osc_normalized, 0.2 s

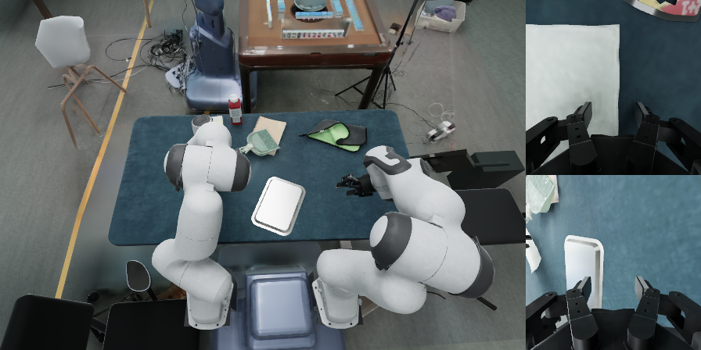R 348 -296 161, 17 55 -82, -25 -78 -57, 55. L 549 270 29, 0 -1 -100, 41 -91 1, 54. Camera -157 41 1217, 48 0 -88, 0 -100 0

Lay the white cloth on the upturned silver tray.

[0.000, 0.000, 0.000, 0.000, 0.000, 0.000, -0.29, 0.001, -0.001, -0.032, 0.000, 0.000, 0.000, -0.27]
